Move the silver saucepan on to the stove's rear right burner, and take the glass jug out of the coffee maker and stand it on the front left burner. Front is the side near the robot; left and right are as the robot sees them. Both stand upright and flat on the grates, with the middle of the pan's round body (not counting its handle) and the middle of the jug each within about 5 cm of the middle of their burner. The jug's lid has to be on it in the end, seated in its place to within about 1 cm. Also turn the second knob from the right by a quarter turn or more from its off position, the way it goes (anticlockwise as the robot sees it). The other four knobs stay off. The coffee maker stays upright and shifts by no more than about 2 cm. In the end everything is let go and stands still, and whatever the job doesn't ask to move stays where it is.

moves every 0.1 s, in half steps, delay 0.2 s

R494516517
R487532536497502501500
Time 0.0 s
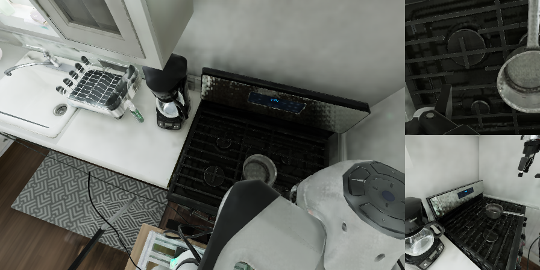C567 R562629252521598499414518548088e474572158

R481552561
R482558570497504501500
R479564573497504501500
R476564574496504501500
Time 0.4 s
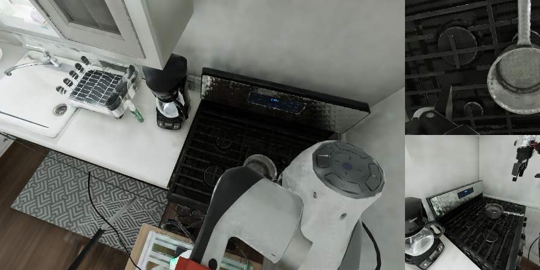C567 R559637260520598497415519549088e477570163

R475564576
R477562577497504501500
R478562575497504501500
R477564577496504501500
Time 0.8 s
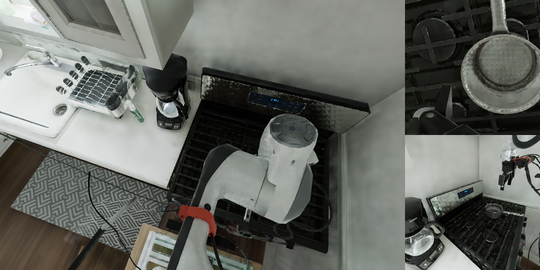C567 R553651275519598494416520550088e483566176

R477564577
R478562575496504501500
R483568568
R486574565496502501500
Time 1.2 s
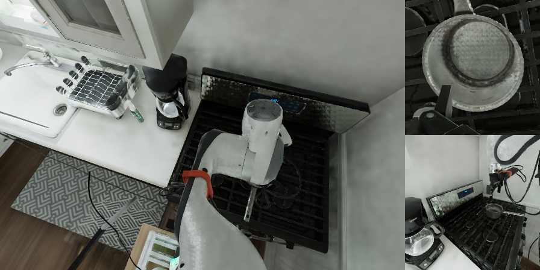C567 R548667293518598491417520552088e490565194

R500580536
R509578512
R512560496
R510544495
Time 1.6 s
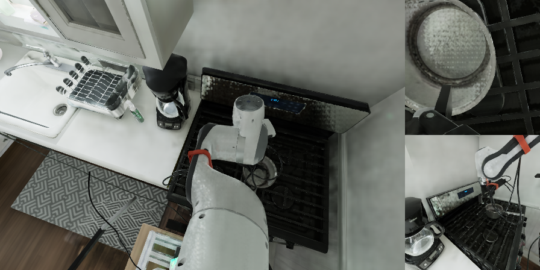C567 R546684301518598488418521552088e496567207

R506518500
R504506501
hold
hold
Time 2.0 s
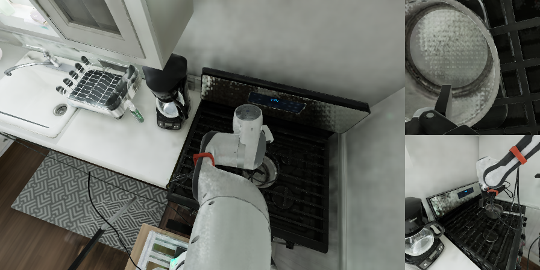C567 R547689300518598488418521553088e497568210

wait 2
R505518498500502500469
R510536495500502500469
R515552495500500500460
R514548496503500499467
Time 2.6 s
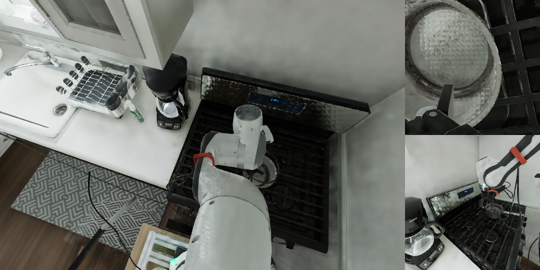C567 R548691300518598488418521553080e498568210

R507528498503500499477
R505522498500500500484
R505522498500500500494
R506526500
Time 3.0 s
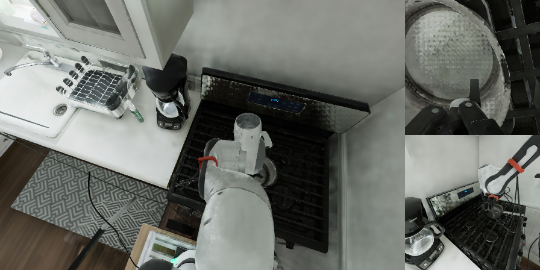C567 R550699299518598489418521553045e500570214

R506522500
R504516499
R504516499
R504516499
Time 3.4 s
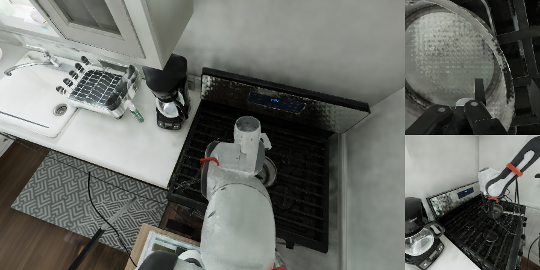C567 R551703299518598489418521553041e502571216

R504518499
R504514499
R503508499500500500460
R502502501500500500460
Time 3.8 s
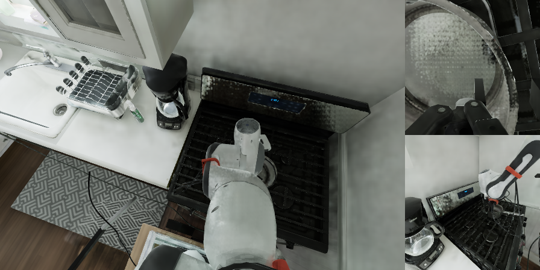C567 R551706298518598489418521553041e502571217

R502500501500500500463
R502500501500500500472
R502500501500500500481
R502502501500500500491
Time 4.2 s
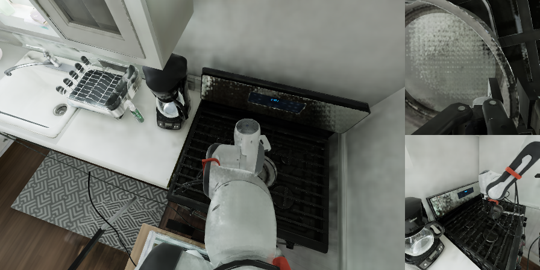C567 R551706298518598489418521553014e503571218

R500502500500500500493
R500502500500500500493
R500502500500500500493
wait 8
R501480498
R501460498
R498446499
R498444499
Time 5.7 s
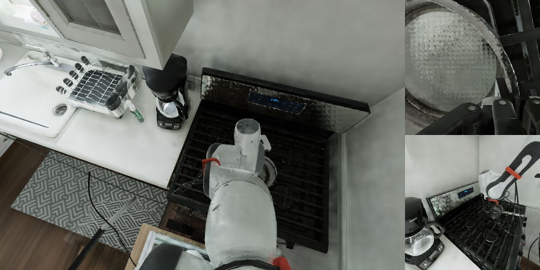C567 R552705298518598489418521553007e502571217

R496470501
R498488499
R497492501
R497490501
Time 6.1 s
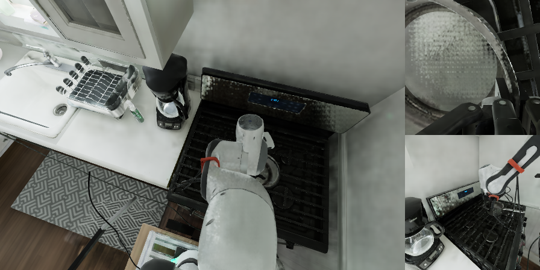C567 R552699298518598489418521553007e500569214

R499488502
R499488502
R497490501
R498496499
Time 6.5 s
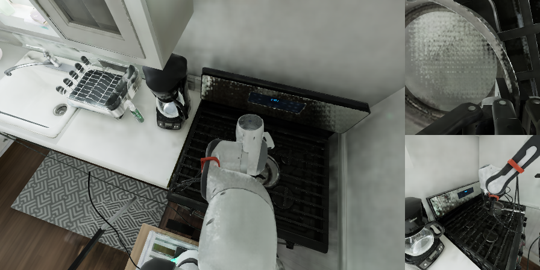C567 R552699298518598489418521553007e500569214

hold
hold
hold
R522492510500502500493
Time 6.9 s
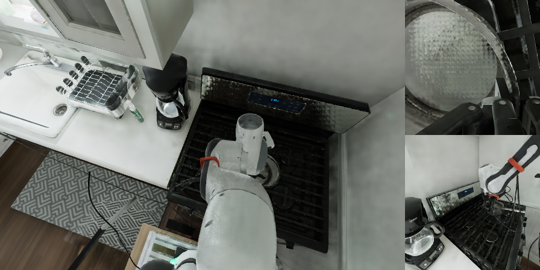C567 R551698298518598489418521553007e500569214

R544486520500504500493
R563486531499506502493
R563492533499506502493
R550494528500504500493
R550496526498504499493
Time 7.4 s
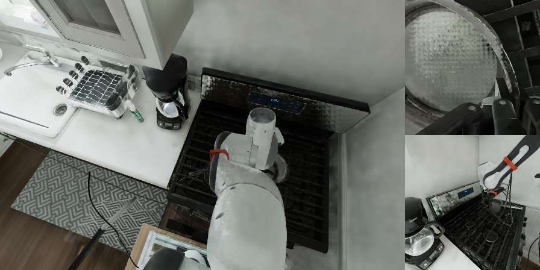C567 R561695303518598489420521556007e503571217

R556502528498506499493
R559506531500506500493
R559508531500506500493
R557504531500506500493
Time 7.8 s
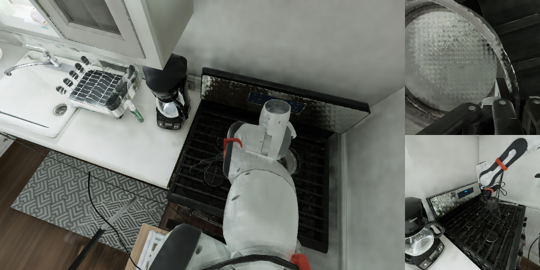C567 R572695308517598488422521559007e508575223

R557502531500504500493
R558506529499506502493
R560506529497506501493
R559504531498504499493
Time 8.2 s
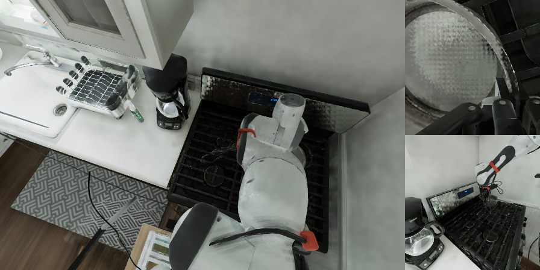C567 R584695314517598487425521563007e515581230

R555512530500504500493
R546516525500506500493
R543514522
R525508513
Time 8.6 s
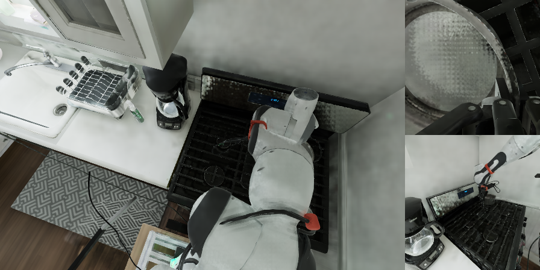C567 R597697320516598486428521566007e521589237

R509516505
R502524501
R506530502
R507522505
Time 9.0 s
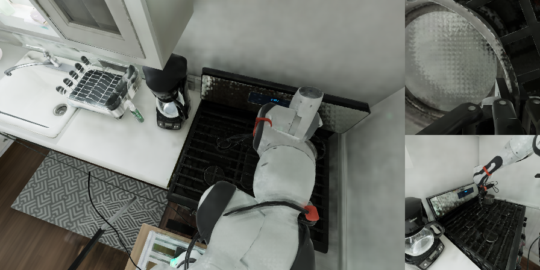C567 R600700322516598486428521566007e523593240

R506512502
R501512503
R502518501
R501520503
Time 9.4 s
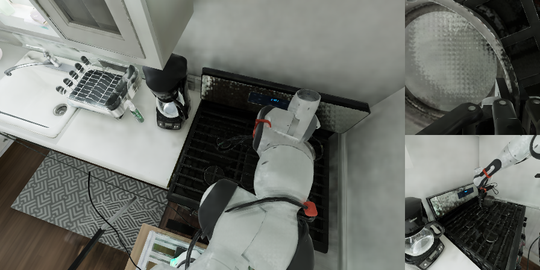C567 R601703322516598486428521566007e524595241

R502518501
R502510501500502500538
R502504501500502500538
R502504501500500500535
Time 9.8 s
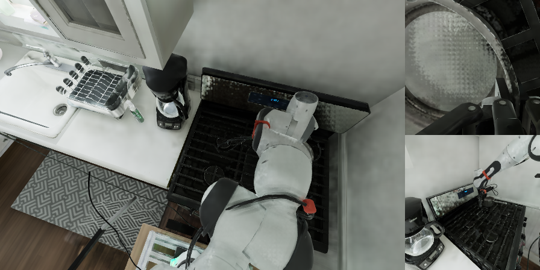C567 R601706322516598486428521566010e525596242

R500508500500500500527
R500508500500500500518
R500508500500500500509
R500506500
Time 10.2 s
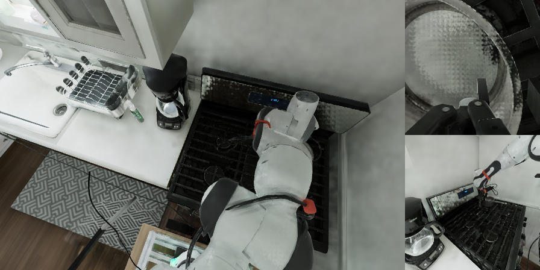C567 R601706322516598486428521567041e525596242

hold
hold
hold
hold
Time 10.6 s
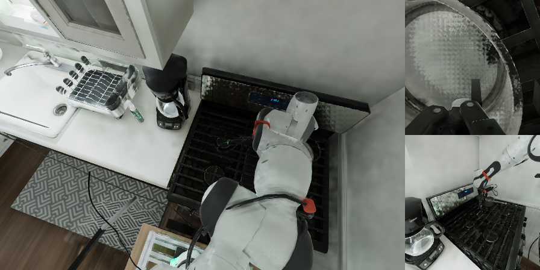C567 R601707322516598486428521567046e525596242

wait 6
R497472503
R491446507
R475414510501504503500
R464404513502508505500
R446432509507518511500
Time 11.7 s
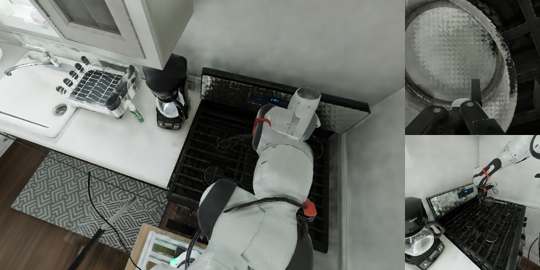C567 R599697324516598486429521568046e523593240

R430462505510526518500
R423488501512528521500
R423488501512528519500
R423484501514528520500
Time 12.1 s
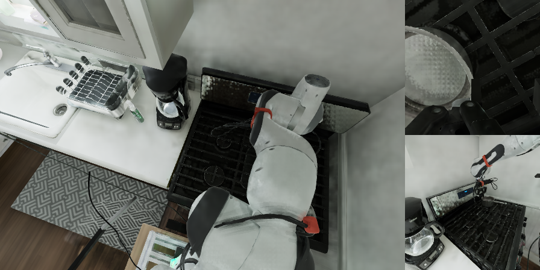C567 R588687326505599491439510578046e519587236

R423486503515528518500
R425488501515528518500
R423488503512528519500
R424486505512528521500
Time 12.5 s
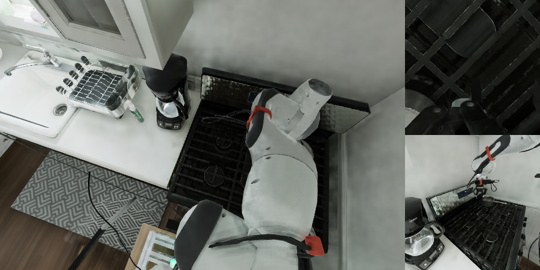C567 R572684326490599501457494590046e515581230

R426486506512528521500
R425486508512528521500
R423486507512528521500
R426484512509528522500
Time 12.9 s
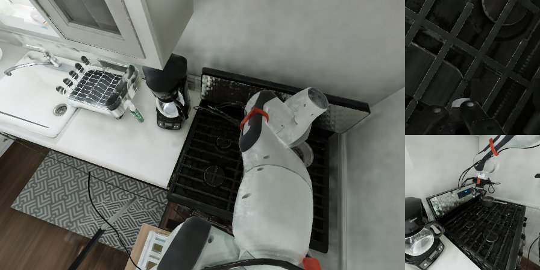C567 R556681328477596513480482596046e510576224

R425486514509526524500
R426486519508524526500
R426486519506526525500
R428484519506526525500
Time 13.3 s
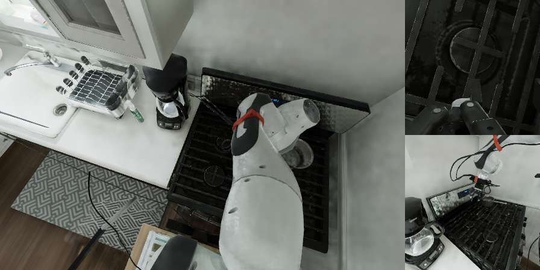C567 R540678330464590525504474597046e506573219

R427484521506524525500
R430484524505522529500
R431486527503522529500
R431484529503522529500
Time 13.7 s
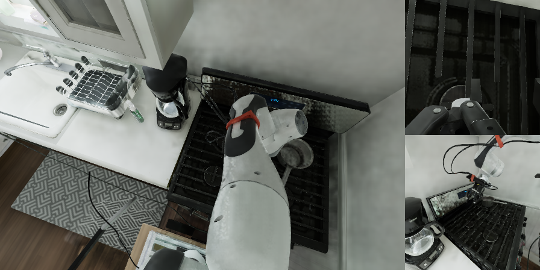C567 R523675335452579538531475592046e503571216

R431484527503522529500
R433482527502520530500
R433484529502520530500
R430484531502520530500
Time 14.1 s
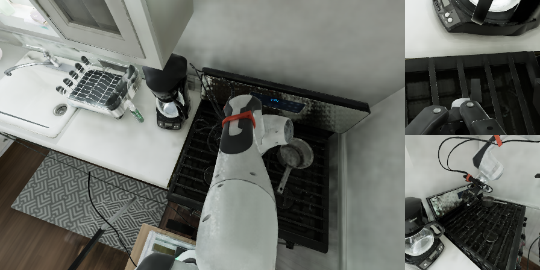C567 R511672340444568546548482586046e501570216

R432486531503520529500
R427494538503520529500
R420500548503520529500
R420522559501512515500
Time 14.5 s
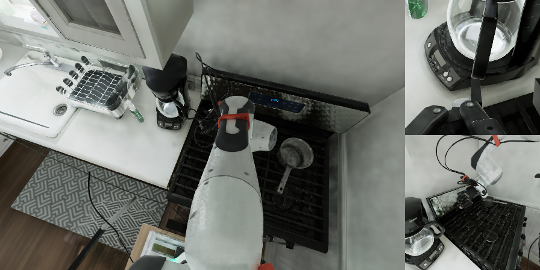C567 R496669347438554556564494577046e499571217

R431536565502504505500
R451530555
R467524539
R487504519
